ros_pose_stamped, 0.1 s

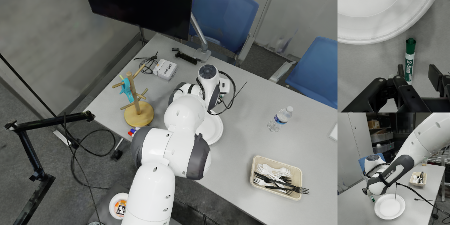R 811 100 74, 34 -7 -94, 40 91 8, 42. Camera 120 -36 1068, 43 26 -87, 51 -86 0
pose: {position: {x: 0.8111, y: 0.0999, z: 0.0737}, orientation: {x: 0.208, y: 0.962, z: 0.002, w: 0.177}}
gripper: {position: 0.0417}

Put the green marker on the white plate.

pose: {position: {x: 0.8198, y: 0.0989, z: 0.0649}, orientation: {x: 0.181, y: 0.965, z: -0.012, w: 0.189}}
gripper: {position: 0.0418}
